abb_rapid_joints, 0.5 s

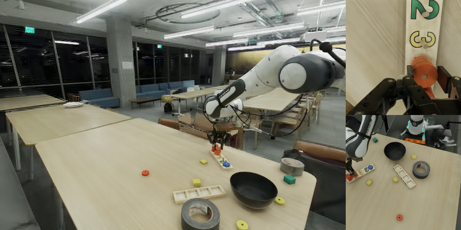R joints -12 37 -12 -92 9 130 10, 645 -270 56, 0 -1 -100, 61 79 -1, 36. Camera 189 554 508, 69 -68 -26, -71 -71 -1
MoveAbsJ [-12.2,37.4,-12.4,-91.7,9.0,129.6,9.6], vmax, fine, tool0;
g_MoveTo 36.2;

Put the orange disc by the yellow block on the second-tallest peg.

MoveAbsJ [-12.3,35.8,-12.4,-92.1,9.0,128.7,9.5], vmax, fine, tool0;
g_MoveTo 56.0;
